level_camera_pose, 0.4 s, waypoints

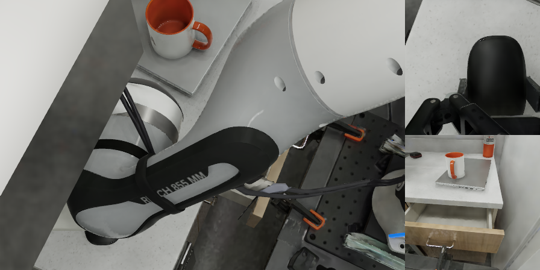R -160 827 129, 0 96 -27, -100 0 -1, 66. Camera 1058, 0 95 30, 100 0 0
R460707282500596473400500499066

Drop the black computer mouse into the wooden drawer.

R496706307490597477401493513026
